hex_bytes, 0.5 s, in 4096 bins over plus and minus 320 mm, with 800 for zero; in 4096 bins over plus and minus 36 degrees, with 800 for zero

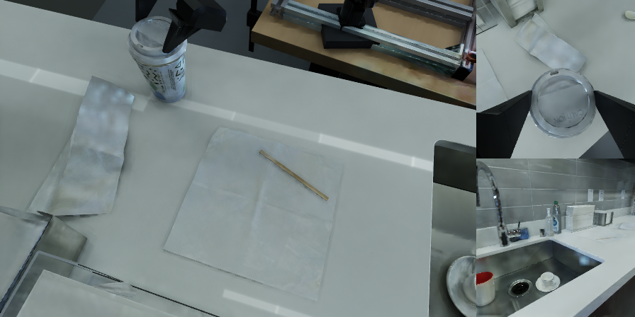R -119 373 409, -47 81 -36, -61 0 79, 73. Camera 516, 1 89 46, 100 -2 0

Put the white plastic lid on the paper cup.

7D37FE83F80080080030E
